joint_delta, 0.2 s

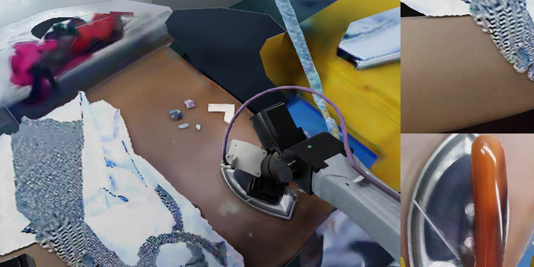R joints 6 90 70 -46 5 -47, 369 -204 140, 43 -5 -90, 71 -61 37, 65. L joints 14 77 98 -84 7 12, 272 277 306, 47 -1 -88, 0 -100 1, 93. Camera 76 50 805, 53 -21 -82, -36 -93 0

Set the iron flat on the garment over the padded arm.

R487460495509514473501
